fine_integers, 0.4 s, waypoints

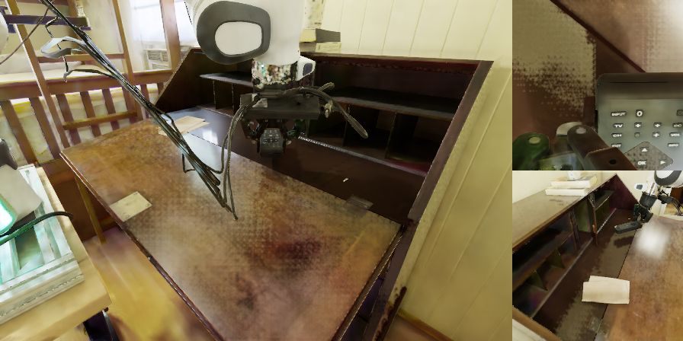R 504 -280 47, 21 20 -96, -69 72 0, 56. Camera 88 -655 286, 61 63 -48, 72 -70 0
50392,-28047,4667,-10737,26593,1551,5588

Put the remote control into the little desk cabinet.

49974,-12978,5296,-5234,28669,763,1572
